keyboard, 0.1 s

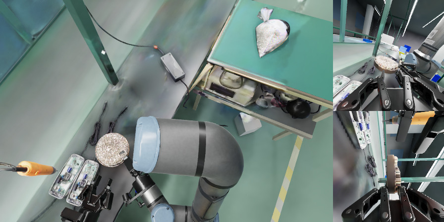R -173 940 137, -59 -1 80, 0 -100 -1, 28. L -236 911 38, 31 17 94, 91 -35 -23, 50. Camera 1073, 0 95 33, 100 0 0

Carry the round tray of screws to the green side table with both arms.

R> x28 L> a4 f7 w3 k1 q4 l13
